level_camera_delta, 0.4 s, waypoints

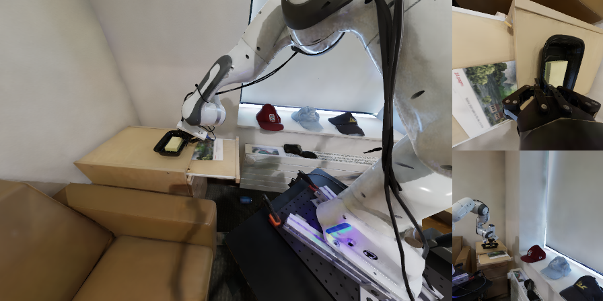R -210 438 590, -44 90 2, -89 -44 8, 10. Camera 480, 3 63 78, 100 -5 0

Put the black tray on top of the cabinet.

R496515505501499499490
